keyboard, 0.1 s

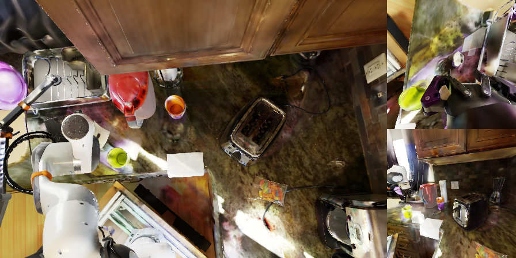R -417 1098 207, -29 95 15, -30 -24 92, 72. Camera 1211, 0 98 19, 100 0 0

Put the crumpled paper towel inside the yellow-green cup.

> a2 f4 w1
